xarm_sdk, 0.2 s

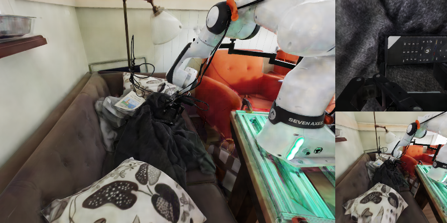R 426 -489 101, 38 22 -90, 88 21 43, 70. Camera 307 453 694, 12 -85 -51, -99 -14 1
arm.set_servo_cartesian([425.8, -489.0, 100.8, 154.5, -6.5, 106.8])
arm.set_gripper_position(679)

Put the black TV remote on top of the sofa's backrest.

arm.set_servo_cartesian([428.5, -485.9, 81.6, 154.5, -5.9, 107.1])
arm.set_gripper_position(676)
